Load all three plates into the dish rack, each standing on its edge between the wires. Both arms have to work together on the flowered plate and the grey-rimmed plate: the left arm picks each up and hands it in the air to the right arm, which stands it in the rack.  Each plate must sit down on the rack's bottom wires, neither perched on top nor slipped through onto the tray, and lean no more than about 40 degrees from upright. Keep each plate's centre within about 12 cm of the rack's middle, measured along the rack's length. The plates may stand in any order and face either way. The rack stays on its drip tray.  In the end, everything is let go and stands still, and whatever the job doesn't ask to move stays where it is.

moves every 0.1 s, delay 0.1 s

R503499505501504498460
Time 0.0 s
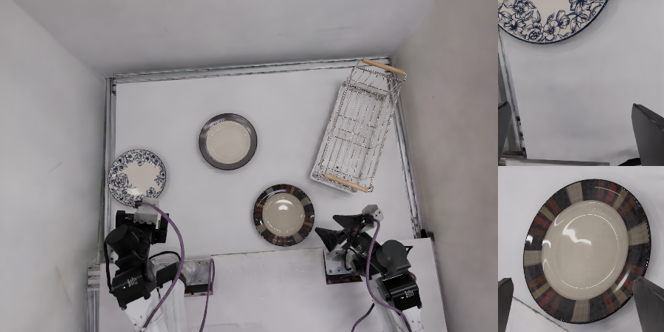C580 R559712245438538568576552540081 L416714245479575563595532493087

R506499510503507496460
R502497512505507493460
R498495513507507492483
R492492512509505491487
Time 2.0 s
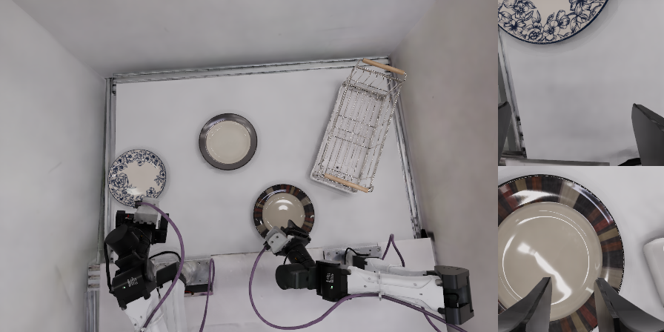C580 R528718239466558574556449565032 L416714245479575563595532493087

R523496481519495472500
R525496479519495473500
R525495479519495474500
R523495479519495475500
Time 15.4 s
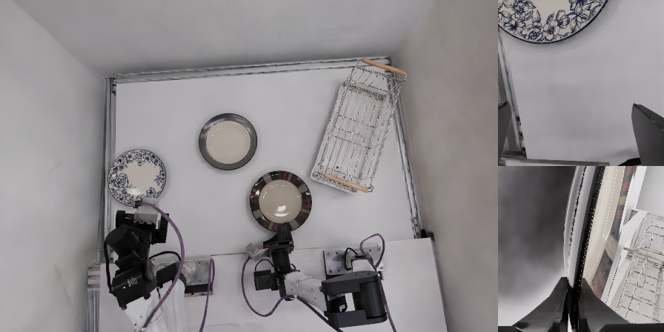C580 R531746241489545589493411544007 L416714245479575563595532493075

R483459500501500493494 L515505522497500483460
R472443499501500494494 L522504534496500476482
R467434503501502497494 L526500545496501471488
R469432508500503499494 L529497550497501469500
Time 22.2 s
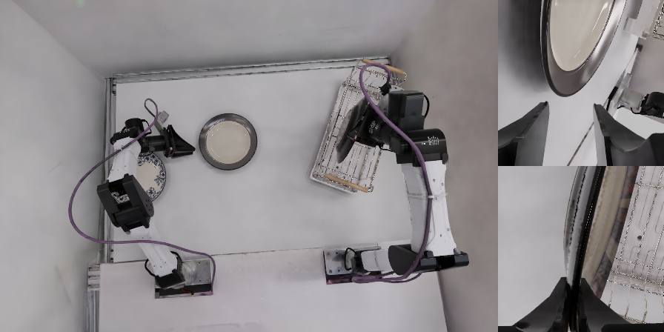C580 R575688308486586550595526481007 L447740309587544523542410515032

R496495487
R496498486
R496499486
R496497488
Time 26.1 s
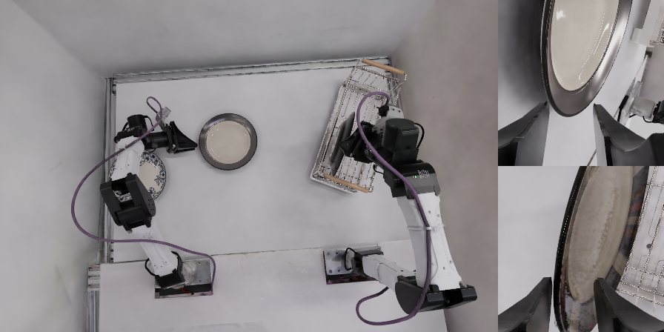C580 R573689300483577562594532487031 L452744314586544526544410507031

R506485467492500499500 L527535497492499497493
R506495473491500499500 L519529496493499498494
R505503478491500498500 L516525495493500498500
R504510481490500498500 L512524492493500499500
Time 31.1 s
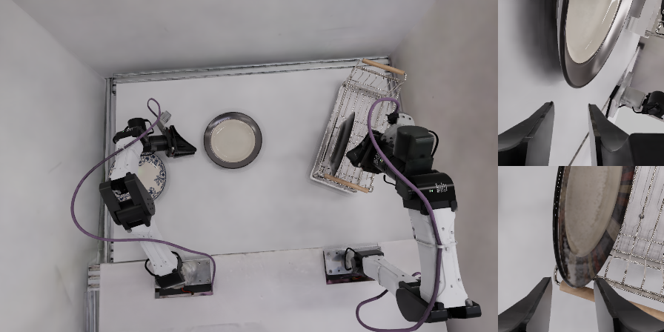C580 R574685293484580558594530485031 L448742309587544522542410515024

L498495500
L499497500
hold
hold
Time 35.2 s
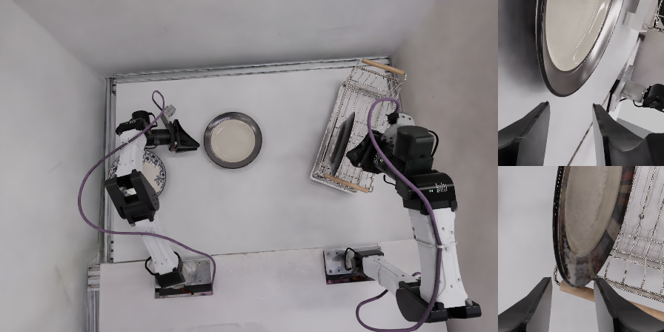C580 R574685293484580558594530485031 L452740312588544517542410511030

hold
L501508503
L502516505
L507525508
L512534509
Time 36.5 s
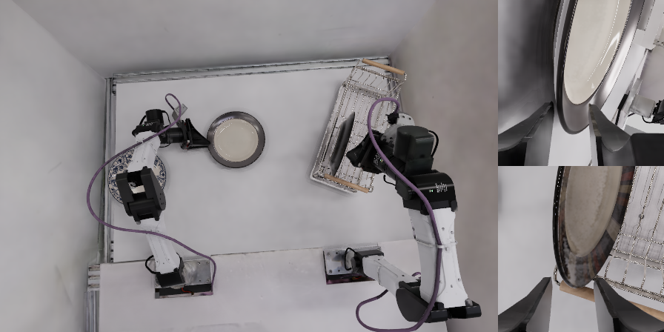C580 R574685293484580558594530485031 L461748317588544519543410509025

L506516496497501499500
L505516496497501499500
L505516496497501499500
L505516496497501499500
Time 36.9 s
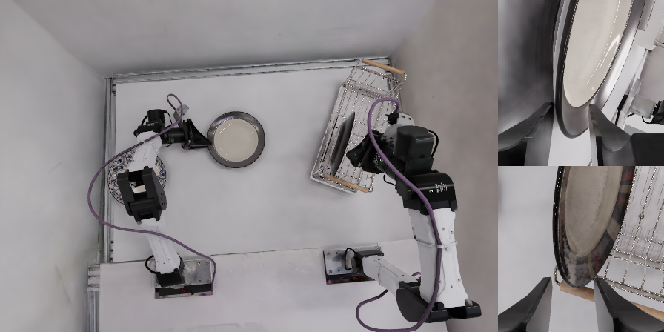C580 R574685293484580558594530485031 L461748317588544519543410509025

L505516496497501499500
L504515496496501499500
L503510496497500499500
L501504498
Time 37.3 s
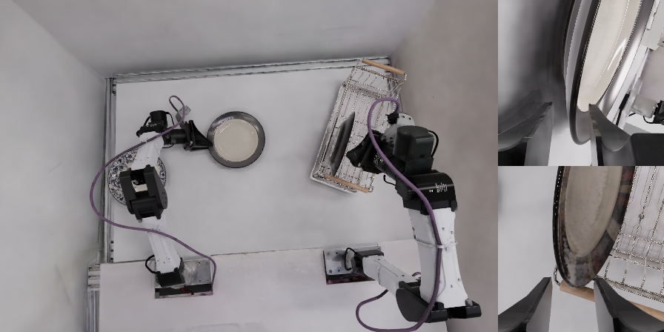C580 R574685293484580558594530485031 L463752316588544517543410511025

L499498500
L499496501
L499496501
L499496501
L499496500
L499496500
L499496500
L499496501
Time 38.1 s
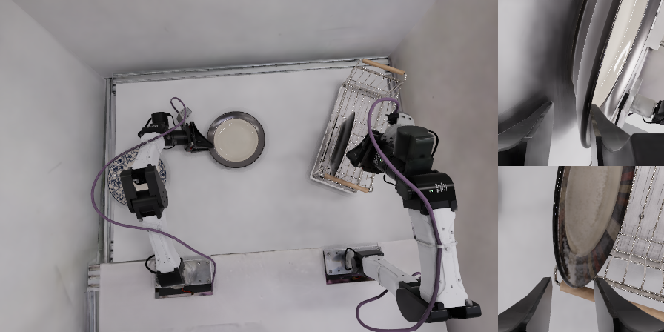C580 R574685293484580558594530485031 L463753315588544517543410512025

L499496501
L499496501
L499496501
L499496501
L500496501
L500496501
L500496501
L500496502
L500496501
L498495498500501500500
L495495495
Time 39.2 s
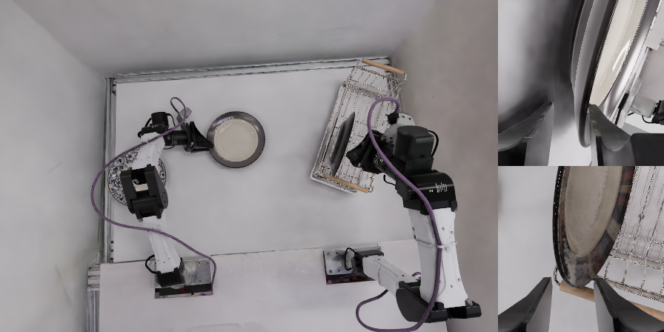C580 R574685293484580558594530485031 L463752315588544517543410512025

L488492492498502499500
L482488490
L475482491
L471479494
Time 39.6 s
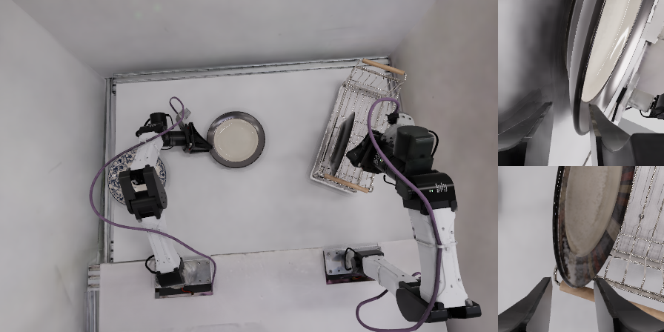C580 R574685293484580558594530485031 L459749313588544516543410513025

L476478495501500500500
L483478495
L490480495
L493480498
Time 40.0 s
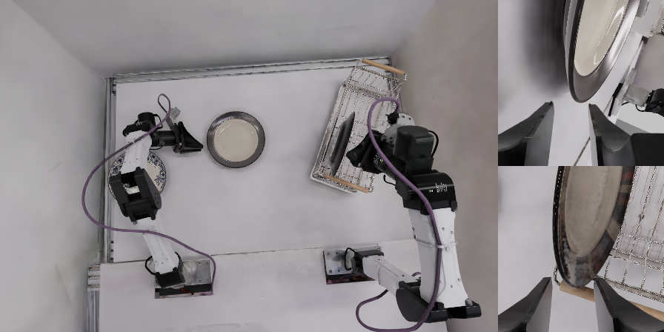C580 R574685293484580558594530485031 L454745312588544516542410514025

L493483501503501500500
L492487502503500500500
L493491501
L494493501
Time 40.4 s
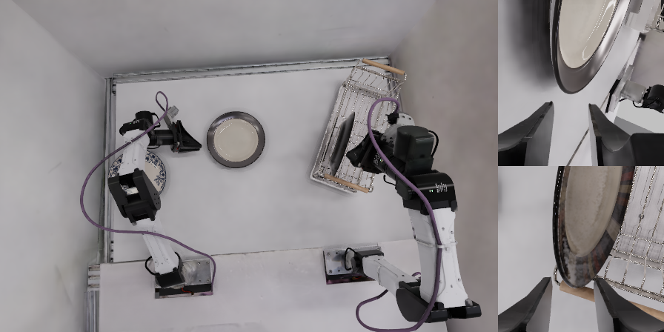C580 R574685293484580558594530485031 L453741312588544516543410513025

L496495501
L497495500
L497495501
L497495501
L497496502
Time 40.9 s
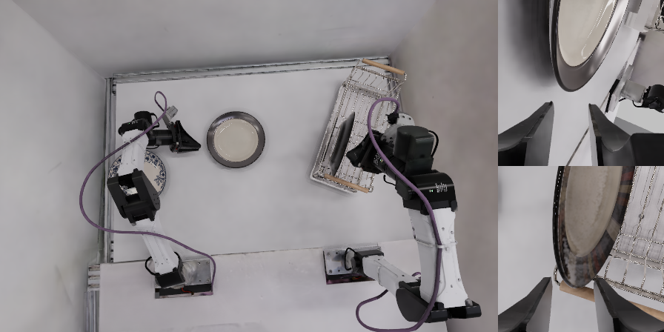C580 R574685293484580558594530485031 L452741312588544516543410512025

L498497501
hold
hold
hold
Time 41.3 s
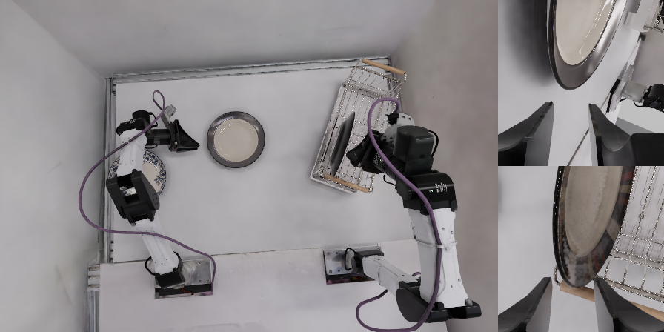C580 R574685293484580558594530485031 L452740313588544517543410511025

hold
L501499500500500500506
L502497500500500500506
L504493501500500500505
L505489503
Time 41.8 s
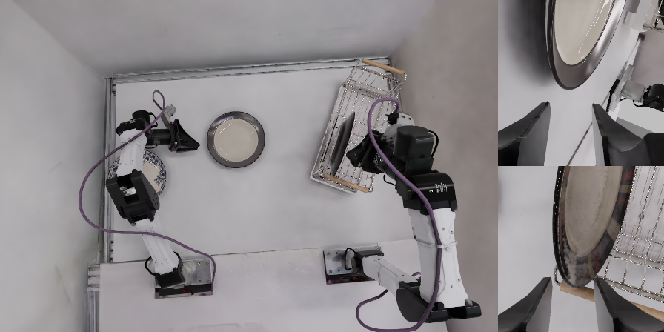C580 R574685293484580558594530485031 L452739313588544517542410511030

L507493503
L508499503500500500500
L508504502
L509507501
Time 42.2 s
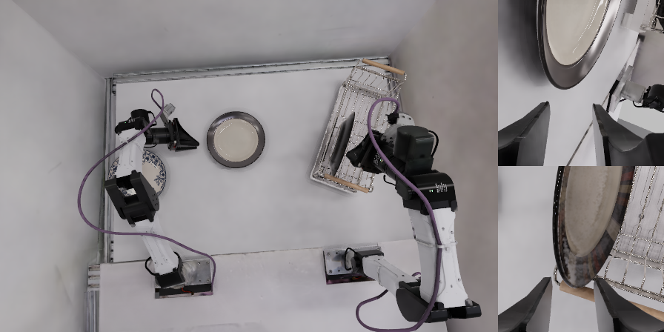C580 R574685293484580558594530485031 L451738314588544518543410510030

L509508500
L510508498
L510507497497501500500
L509506497497501500500
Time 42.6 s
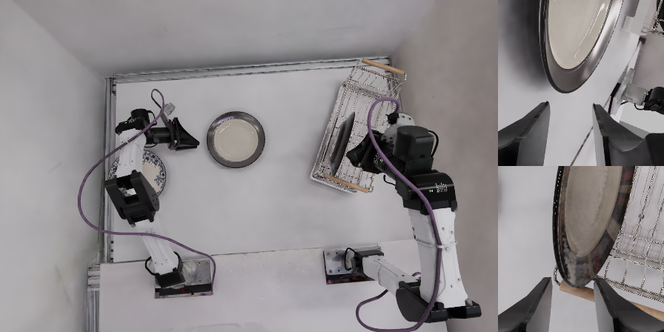C580 R574685293484580558594530485031 L452738314588544519543410509030

L509506497497501500500
L508506497497500500500
L507506497497500500500
L505505497
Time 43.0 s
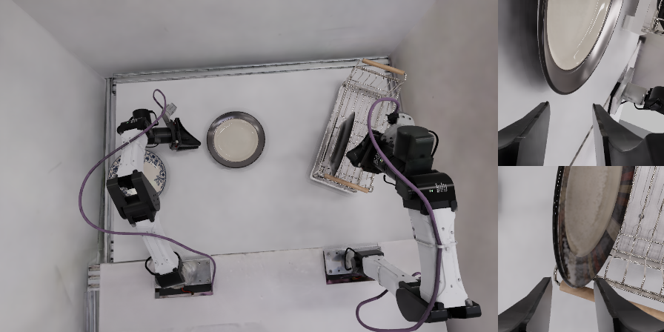C580 R574685293484580558594530485031 L454739313588544517542410511030

L501502500
hold
hold
hold
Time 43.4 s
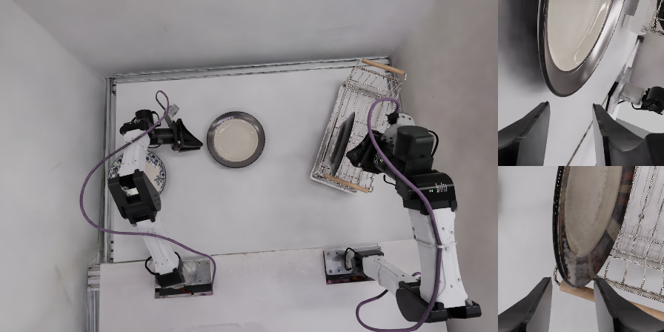C580 R574685293484580558594530485031 L454740313588544517542410511030

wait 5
L500508502
L502515504
L507524506501500500500
L513533507
L521536506
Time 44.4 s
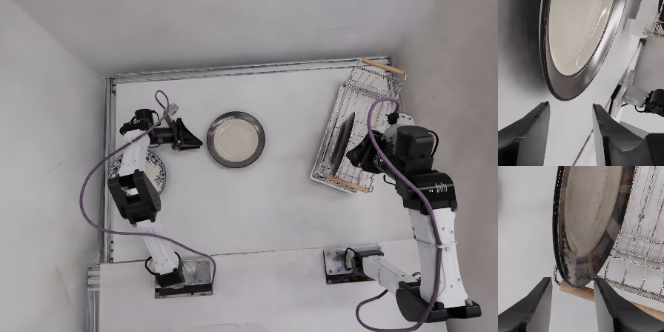C580 R574685293484580558594530485031 L454741315588544519543410509030

L528535506
L529533505497500500494
L526531505497500500494
L518525504497500500495
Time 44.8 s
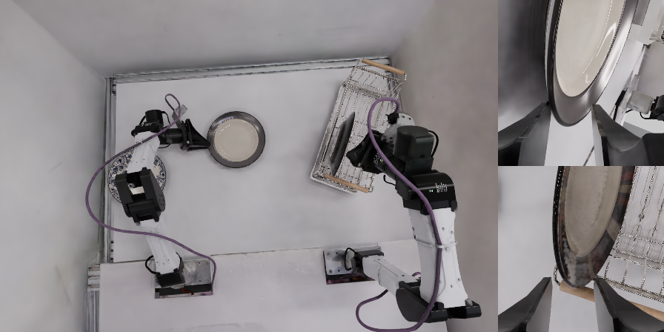C580 R574685293484580558594530485031 L462747315588544518543410509025

L514520503
L509518501497500500500
L507518499496500500500
L506517498496500500500
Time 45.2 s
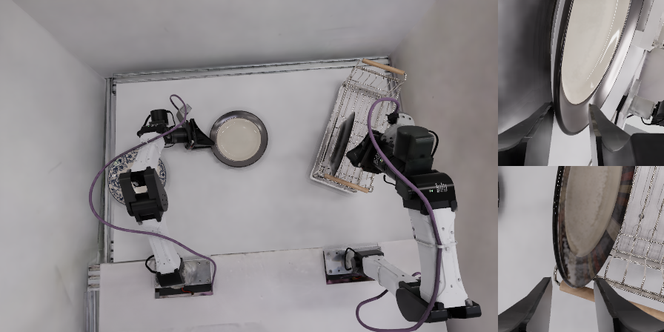C580 R574685293484580558594530485031 L464748317588544519543410509025

L506517498496500500500
L505517498497501500500
L505516498497501500500
L504516498
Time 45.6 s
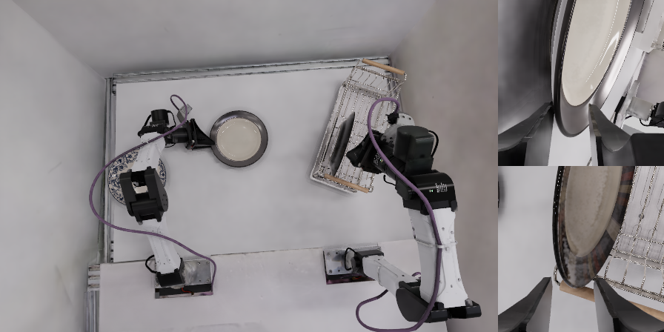C580 R574685293484580558594530485031 L465748317588544519543410510025

L503514498
L501509499
L499502501
L498498503
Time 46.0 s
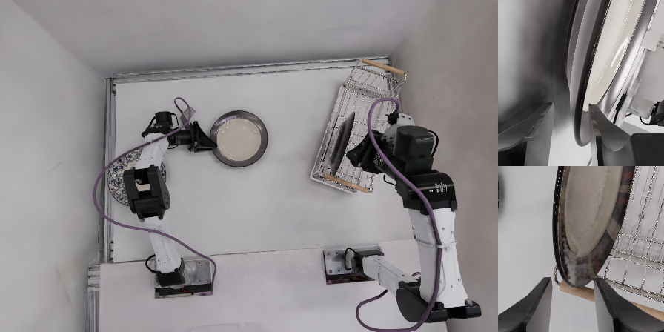C580 R574685293484580558594530485031 L466752315588544516543410512025

L498498503
L498498502
L498497502
L498498502
L498498502
L498497502
L498497502
L499497502
L499498501
hold
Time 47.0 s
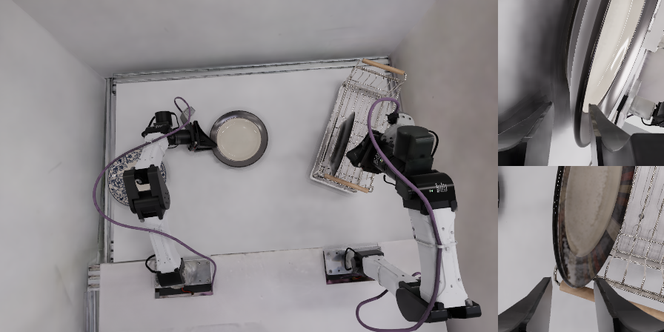C580 R574685293484580558594530485031 L466752316588544517543410511025

hold
L498497497
L495496494499501499500
L488492491
L481487489498502499500
L475482490
L472478491
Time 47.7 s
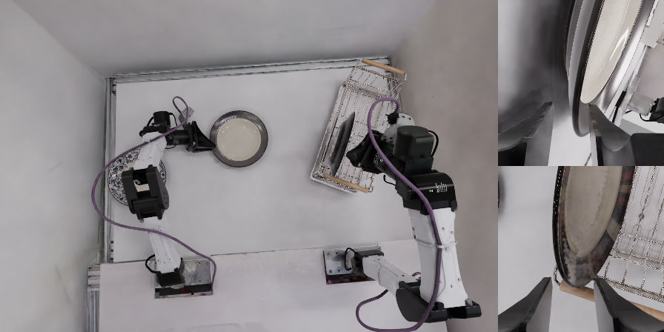C580 R574685293484580558594530485031 L463749315588545516543411512025

L478480489499500499500
L484481488
L490482489
L493479492501501499500
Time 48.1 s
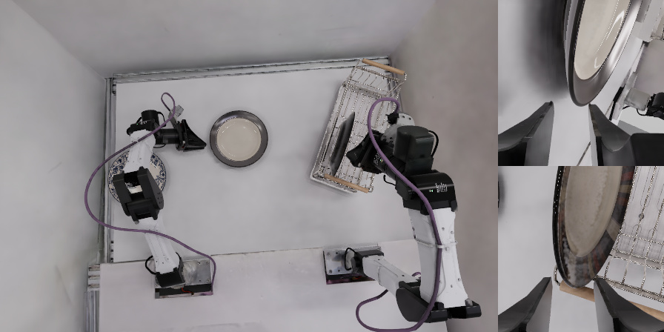C580 R574685293484580558594530485031 L456745314588545516543411513025

L494480496
L494482497503501500500
L495482498503500500500
L496483499504500500500
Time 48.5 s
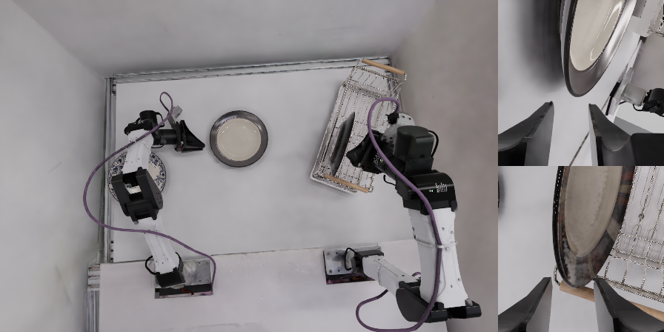C580 R574685293484580558594530485031 L456744314588545516543411513025

L496485499503500500500
L496486498503500500500
L496486498503500500500
L497487499503500500500
L498490498
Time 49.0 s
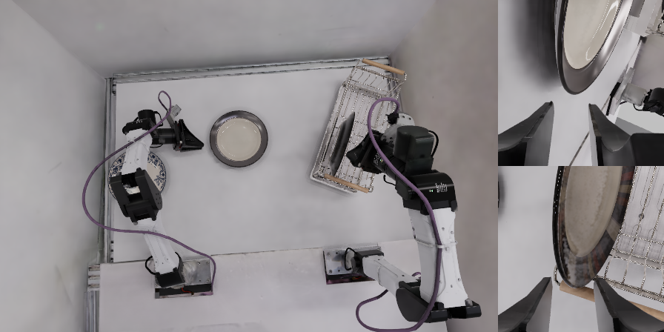C580 R574685293484580558594530485031 L455741314588545517543411511025

L500497497
L502503497
L502505497
L502505497
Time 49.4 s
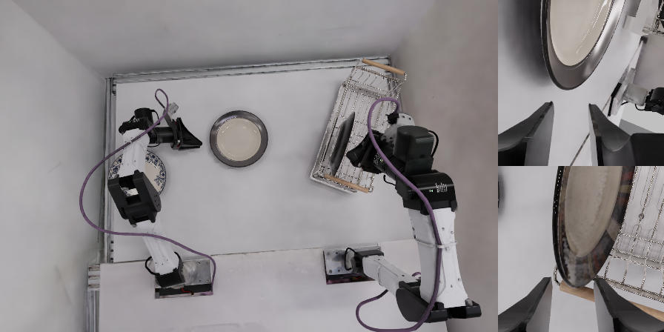C580 R574685293484580558594530485031 L454739314588545518544411509025

L502505497
L502505498
L501504500
L501503500
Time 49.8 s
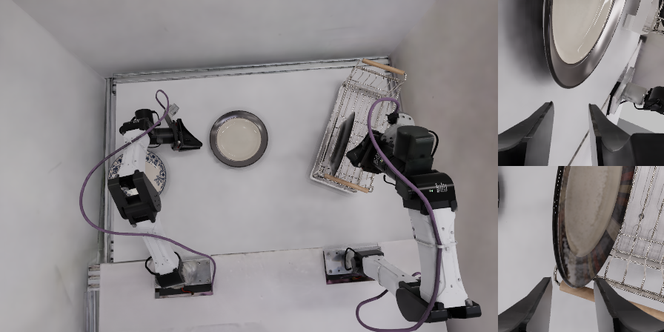C580 R574685293484580558594530485031 L454739313588545517543411510025

L501502500
L501502500
L501502500
L501502500
L501502500
L501502500
L501502500
L501502500
L501502500
L501502500
L502506502500500499513
L504509503500500500513
L507515505500500500510
